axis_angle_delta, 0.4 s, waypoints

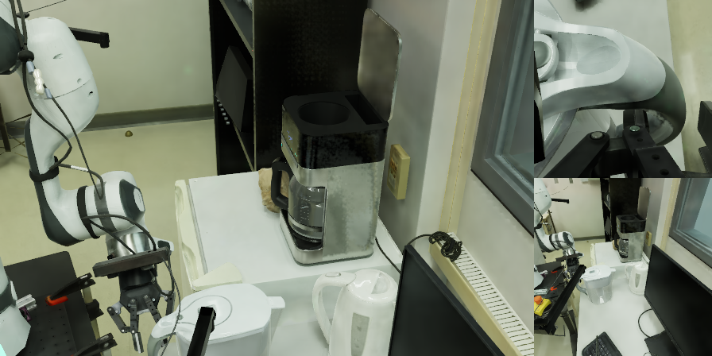R 285 -169 54, -3 -71 -70, -96 21 -17, 39. Camera 130 -1089 1005, 34 78 -53, 92 -40 0

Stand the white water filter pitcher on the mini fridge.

position: 0.4 -1.3 -1.7; rotation: -0.03 -0.54 -0.84 0.7; gripper: 3.9
